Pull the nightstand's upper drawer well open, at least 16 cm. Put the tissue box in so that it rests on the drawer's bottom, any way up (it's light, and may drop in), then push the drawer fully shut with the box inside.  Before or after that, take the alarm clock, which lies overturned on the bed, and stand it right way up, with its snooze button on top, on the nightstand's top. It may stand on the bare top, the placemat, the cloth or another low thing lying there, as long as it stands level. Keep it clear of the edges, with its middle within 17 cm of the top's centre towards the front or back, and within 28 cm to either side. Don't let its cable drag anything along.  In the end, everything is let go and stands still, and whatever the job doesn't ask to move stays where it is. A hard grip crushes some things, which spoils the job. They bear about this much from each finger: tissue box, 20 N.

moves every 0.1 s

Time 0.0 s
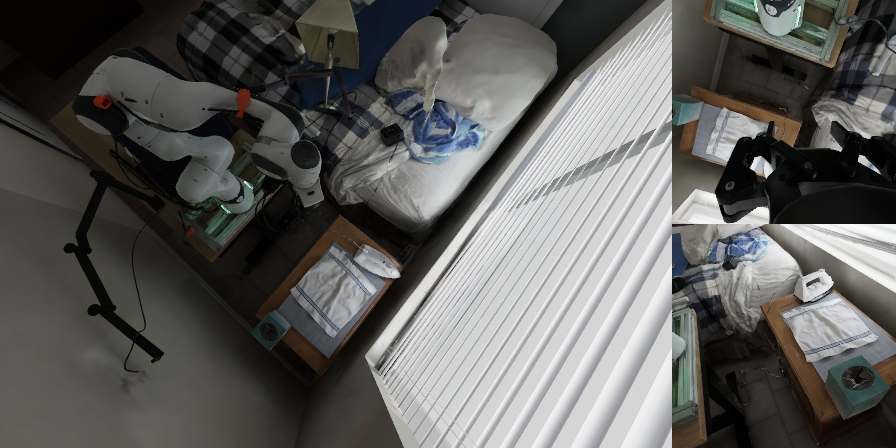C576 R465728332485598509535497594087e364639364

R500515497495501503500
R500529494490501507500
R501538491487502509500
R501546490485502510500
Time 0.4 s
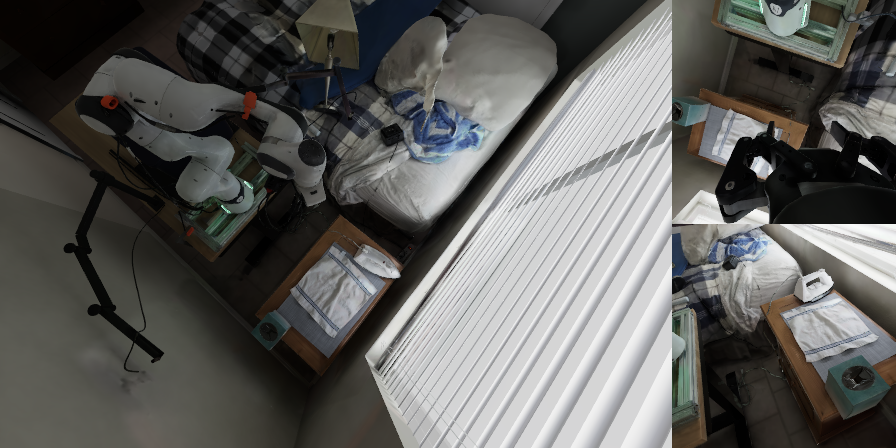C576 R464735331480598502535505594087e367639364

R501548488484503509500
R500550486483503509500
R500537488487502506500
R500537489488502505500
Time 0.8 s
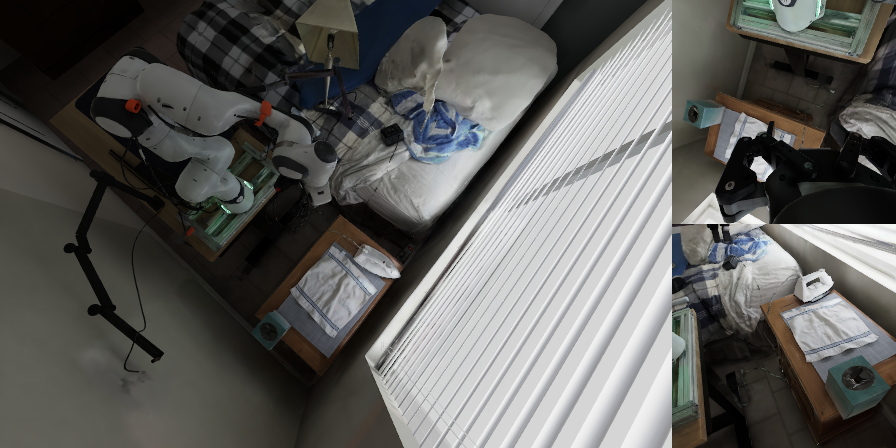C576 R464748329471595489535521591087e376637362

R500538488488502505500
R499543487486502505500
R499535490489501504500
R499538490490501503489
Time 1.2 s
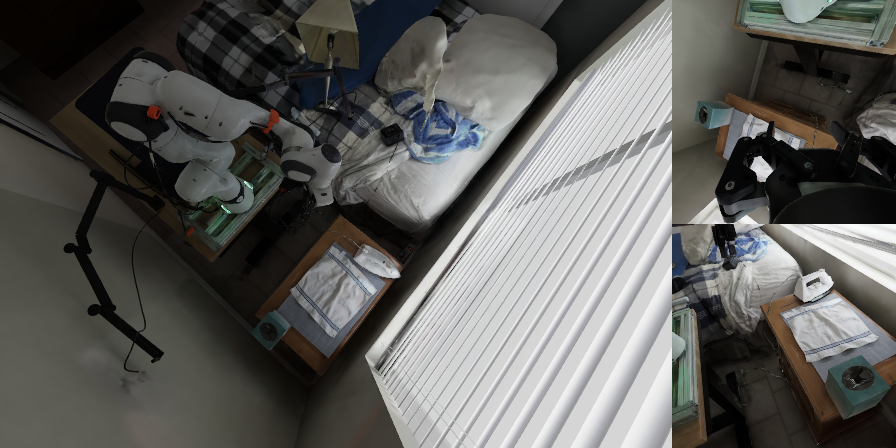C576 R463759327466592479534533588086e384637359

R498540489489501503489
R497545488488501503492
R498537491491501502500
R498539492492501501494
